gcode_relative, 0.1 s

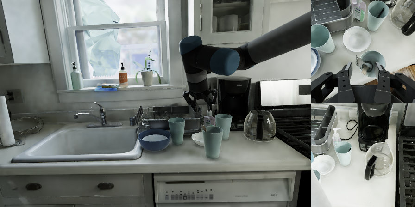R 625 92 233, 24 -43 -87, -79 -60 8, 43. Camera 61 629 426, 86 -47 -22, -49 -87 -5

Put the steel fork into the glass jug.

G91 G1 X0.1 Y-0.4 Z0.3 A0.1 B0.1 C0.2 S43.4
